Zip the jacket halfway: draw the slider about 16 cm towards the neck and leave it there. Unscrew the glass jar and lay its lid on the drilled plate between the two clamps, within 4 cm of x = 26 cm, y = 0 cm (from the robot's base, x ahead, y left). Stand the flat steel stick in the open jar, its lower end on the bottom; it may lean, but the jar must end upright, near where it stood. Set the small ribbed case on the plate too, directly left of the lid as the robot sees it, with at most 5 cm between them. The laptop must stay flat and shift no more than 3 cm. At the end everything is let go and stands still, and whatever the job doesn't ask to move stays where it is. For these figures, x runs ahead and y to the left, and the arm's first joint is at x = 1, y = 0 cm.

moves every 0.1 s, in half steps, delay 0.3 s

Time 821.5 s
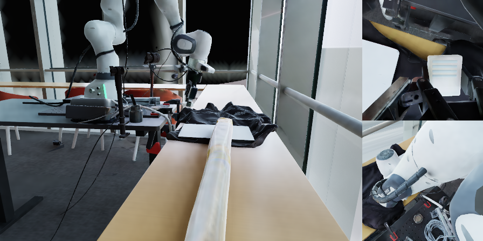C514 R506558559477597499486498599043e448402571

R441480555496522498490
R432482562496524498490
R447484551496518496490
R443484553494520496490
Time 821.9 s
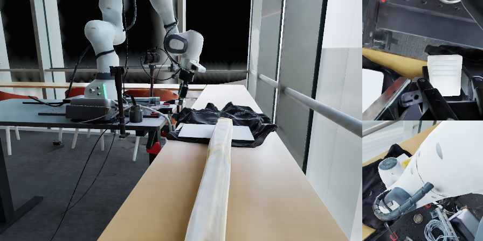C514 R496557567476597501496498600043e444398575

R439484555494522496490
R430486562496526498490
R447486549496520498490
R447490543496516498490
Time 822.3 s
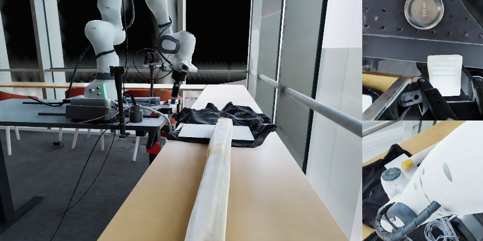C514 R487557574477597503505498600043e439396578

R452494539494512496490
R452498537496512496490
R460498534496510498490
R473506524496508498490
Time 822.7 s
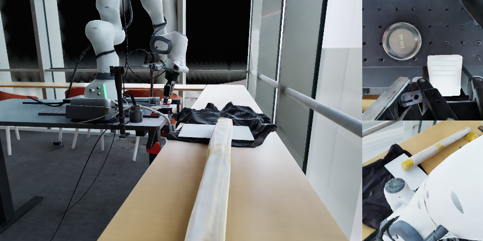C514 R478558581477597505514498599043e435394581

R485510517496506498490
R493514514
R497518512
R499518512
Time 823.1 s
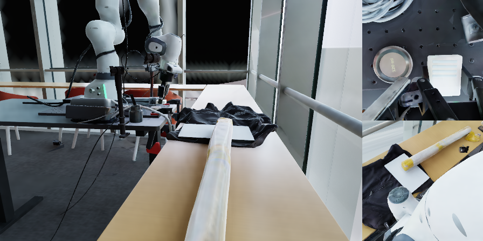C514 R472559585477597505517499598043e434393582

R501520510
R504520508
R504522506
R506518504
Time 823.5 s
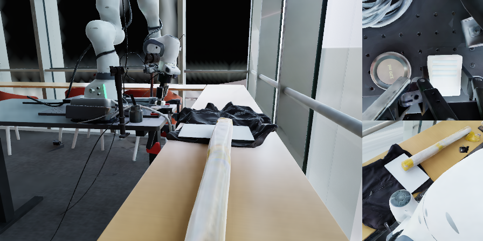C514 R470561585478597506519499598043e436394582

R508514504
R510508505
R512504503
R512502503
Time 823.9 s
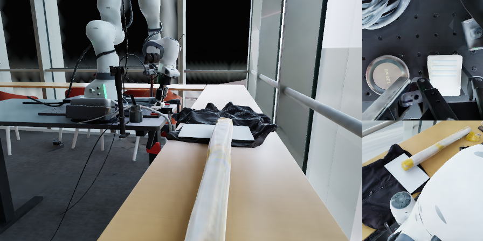C514 R470564586478597506519499598043e439395581

R512502503
R510502503
R506502502
R504502500
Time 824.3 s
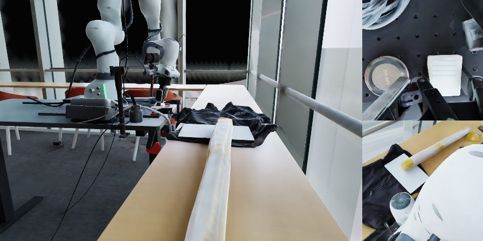C514 R470564586478597505519499598043e440396581

hold
hold
hold
R498500500500498500515
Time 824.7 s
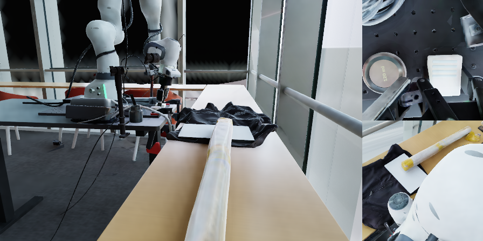C514 R471565586478598504519500598042e440396581

R498500500500498500515
R498500500500500500515
R498500500500500500508
hold
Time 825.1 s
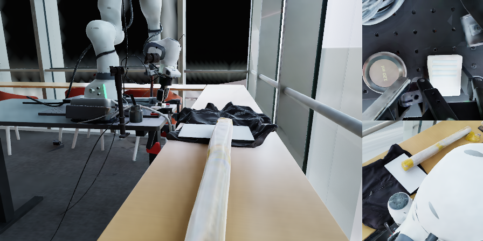C514 R471565586478598504519500598046e441396581

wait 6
R498498500
R498496500
R502476500
R506458498
R520426497500500500505
R532400494500500500505
R553384491500498498517
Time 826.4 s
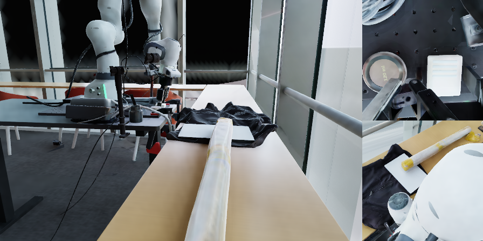C514 R471564586478597504519500598058e439396581

R565378488502498498513
R571378486502498498523
R573384488504498500514
R551416491504498500513
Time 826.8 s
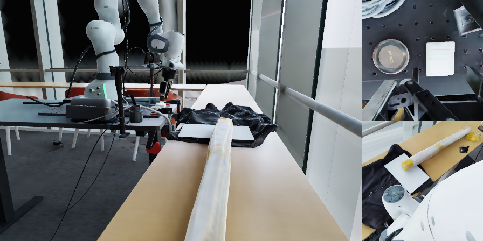C514 R477554585478597503520501598070e429392584

R526450496504498500505
R506478500506498502500
R496490502506498504500
R496492502506498504500
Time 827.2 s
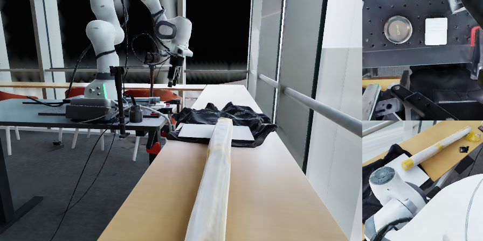C514 R487539583480598502520502598089e418389587

R498492502506498502500
R500492502
R502494502
R500494502
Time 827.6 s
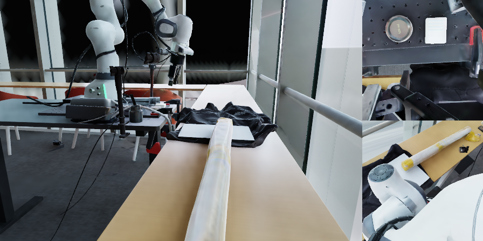C514 R487538583479598503519501598089e417389587

R500496504
R500498504
hold
hold
